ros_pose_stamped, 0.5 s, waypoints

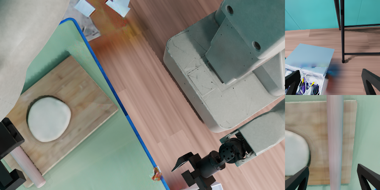R 792 -43 88, 0 0 -100, 99 14 0, 70. L 471 280 -231, 78 6 -62, -2 -99 -13, 89. Base. Camera 537 137 763, -11 -17 -98, -85 53 0
right_pose: {position: {x: 0.7922, y: -0.0433, z: 0.0879}, orientation: {x: -0.656, y: -0.755, z: 0.000, w: 0.002}}
right_gripper: {position: 0.0698}
left_pose: {position: {x: 0.4709, y: 0.2800, z: -0.2306}, orientation: {x: -0.899, y: 0.039, z: -0.432, w: 0.053}}
left_gripper: {position: 0.0894}
base: {forward: 0.0000, left: 0.0000, turn_left: 0.000}

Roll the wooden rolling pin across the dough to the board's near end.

right_pose: {position: {x: 0.7968, y: -0.0421, z: 0.0819}, orientation: {x: -0.651, y: -0.759, z: -0.002, w: 0.001}}
right_gripper: {position: 0.0699}
base: {forward: -0.0001, left: 0.0000, turn_left: 0.000}
